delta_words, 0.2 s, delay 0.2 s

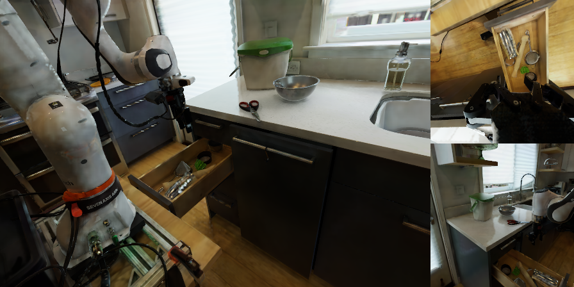R -170 370 774, 10 99 -8, -54 13 84, 69. Camera 368, -7 50 86, 99 13 0

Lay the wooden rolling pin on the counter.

R left 7 down 77 away 26 tipnear 1 cw 4 tipleft 1 close 1
